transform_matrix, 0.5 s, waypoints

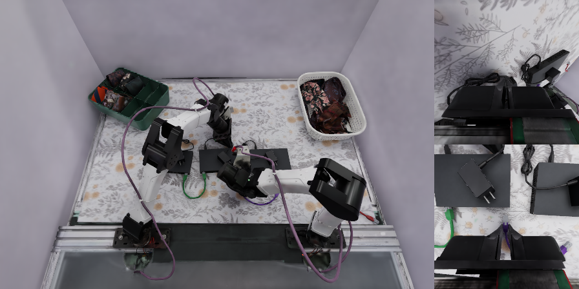R 216 -43 20, 67 7 -74, 9 -100 -2, 12. L 377 -17 17, 2 -48 -87, -15 -87 48, 0. Camera -188 19 950, 52 2 -85, 0 -100 -2
right matrix: 0.741 0.089 0.666 0.216 0.052 -0.996 0.075 -0.043 0.670 -0.021 -0.742 0.020; gripper: 0.012
left matrix: 0.989 -0.145 0.016 0.377 -0.119 -0.867 -0.484 -0.017 0.085 0.477 -0.875 0.017; gripper: 0.000

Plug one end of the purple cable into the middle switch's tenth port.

right matrix: 0.711 0.074 0.700 0.228 0.049 -0.997 0.056 -0.040 0.702 -0.006 -0.712 0.028; gripper: 0.000
left matrix: 0.989 -0.146 0.013 0.377 -0.122 -0.866 -0.486 -0.017 0.082 0.479 -0.874 0.016
